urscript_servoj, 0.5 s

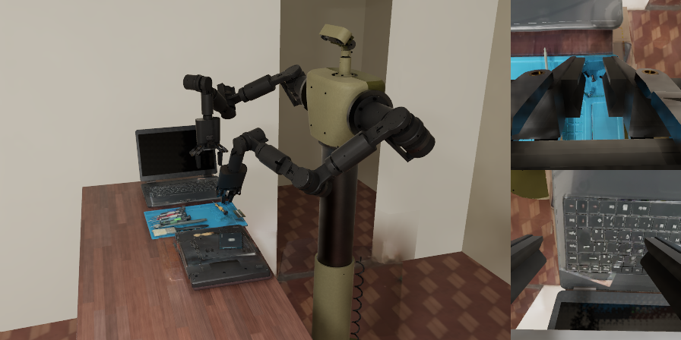R joints -32 58 58 -97 62 128 -47, 406 -348 104, 0 1 -100, 100 -2 0, 76. L joints -132 -115 158 -63 -43 67 22, 388 -176 28, -3 -58 -81, -100 5 0, 15. Camera 941 1679 852, -32 -88 -34, -94 34 0
servoj([-0.5609, 1.0146, 1.0040, -1.7002, 1.0805, 2.2337, -0.8263]) # right
rq_move(5) # right
servoj([-2.3036, -2.0136, 2.7519, -1.0994, -0.7466, 1.1713, 0.3787]) # left
rq_move(205) # left

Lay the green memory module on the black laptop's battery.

servoj([-0.5628, 1.0159, 1.0074, -1.6995, 1.0820, 2.2280, -0.8265]) # right
rq_move(0) # right
servoj([-2.3544, -1.9862, 2.7907, -1.2442, -0.7265, 1.3146, 0.2348]) # left
rq_move(97) # left
